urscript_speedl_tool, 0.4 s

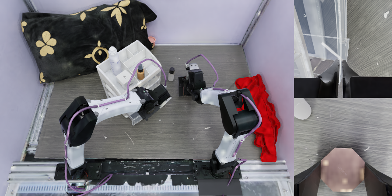R 200 943 587, -9 69 72, 99 0 12, 67. L -31 895 425, 3 93 37, 62 28 -74, 5. Camera 966, -1 87 49, 100 1 0

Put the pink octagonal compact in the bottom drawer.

speedl(in_tool([0.006, -0.002, 0.000, 0.00, 0.03, 0.00]), a=5) # right
rq_move(179) # right
speedl(in_tool([0.004, 0.105, -0.027, -0.05, -0.01, -0.01]), a=5) # left
rq_move(242) # left
